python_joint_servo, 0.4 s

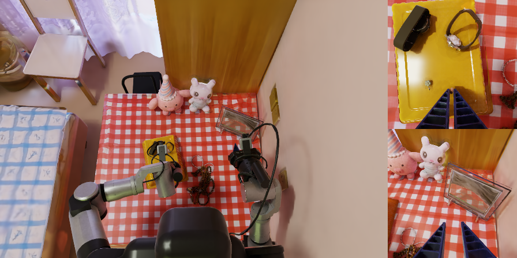R joints -12 -8 -8 -138 -14 87 -93, 446 -226 250, 82 11 -57, 14 -99 1, 24. L joints -58 38 -67 -104 32 83 4, 412 87 85, 46 4 -89, 10 -100 1, 8. Camera 79 -30 1334, 38 -1 -93, -4 -100 -1
right.servo_j([-0.203, -0.132, -0.134, -2.407, -0.252, 1.513, -1.627])
right.gripper.move(0.024)
left.servo_j([-1.011, 0.659, -1.173, -1.816, 0.563, 1.451, 0.077])
left.gripper.move(0.008)

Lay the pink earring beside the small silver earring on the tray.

left.servo_j([-0.998, 0.660, -1.179, -1.784, 0.559, 1.421, 0.086])
left.gripper.move(0.023)
